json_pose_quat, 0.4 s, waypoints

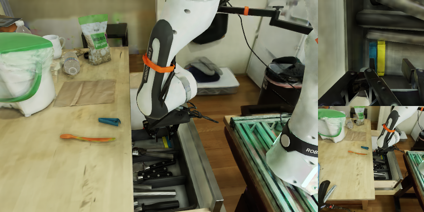R 356 -227 -145, -6 0 -100, 99 9 -6, 46. Camera 422 370 459, -7 -80 -60, -100 9 0
{"arm": {"position": [0.356, -0.227, -0.145], "rotation": [0.023, -0.675, -0.737, 0.021], "gripper": 0.046}}

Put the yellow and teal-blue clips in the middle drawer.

{"arm": {"position": [0.345, -0.228, -0.157], "rotation": [0.023, -0.675, -0.737, 0.027]}}
